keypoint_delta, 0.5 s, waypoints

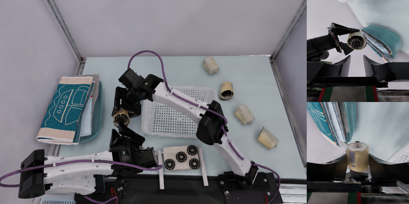R -189 787 440, -61 79 9, 80 60 5, 63. L -183 752 358, -18 36 92, -60 70 -39, 45. Camera 959, -5 84 53, 100 6 0

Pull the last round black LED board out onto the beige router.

R500490500529520511462472508 L509499506498501500505494502
